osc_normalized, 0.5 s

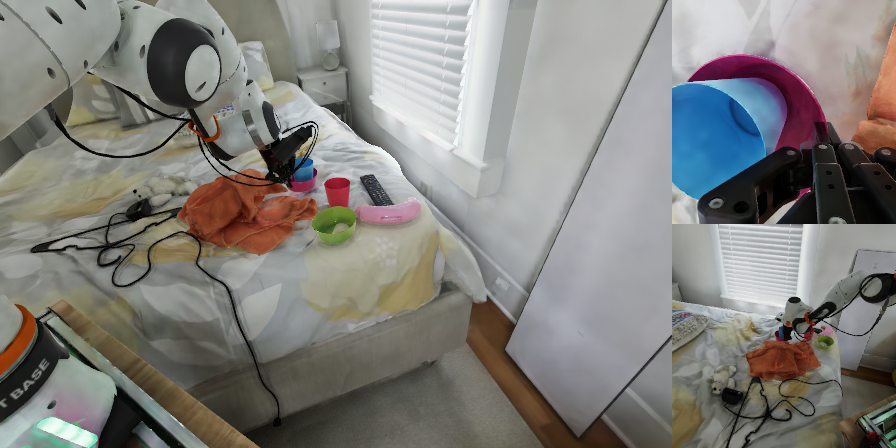R 752 234 28, 28 -3 -96, -96 8 -28, 2. Camera 44 -428 535, 67 47 -58, 52 -85 -9

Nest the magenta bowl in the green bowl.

[-0.060, -0.032, 0.141, -0.011, -0.001, -0.189, 1.00]
